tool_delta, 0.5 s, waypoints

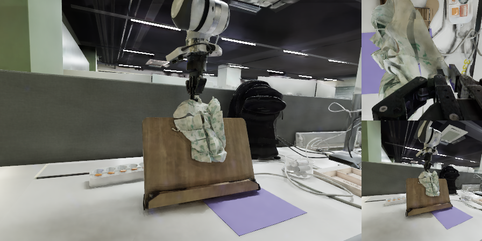R 50 -1 678, -1 100 0, -36 0 93, 15. Camera 309, 1 11 99, 100 -5 0

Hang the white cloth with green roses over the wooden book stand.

R498528544501500499485
